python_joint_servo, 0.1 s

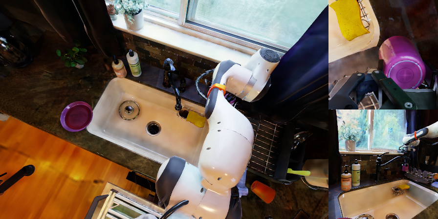R joints -12 45 4 -63 -3 107 102, 746 -127 147, -1 -1 -100, 93 -37 -1, 61. Camera 306 55 912, 31 13 -94, 41 -91 1
arm.servo_j([-0.201, 0.794, 0.062, -1.099, -0.059, 1.875, 1.786])
arm.gripper.move(0.061)

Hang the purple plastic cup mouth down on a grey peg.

arm.servo_j([-0.205, 0.798, 0.062, -1.115, -0.057, 1.899, 1.783])
arm.gripper.move(0.020)
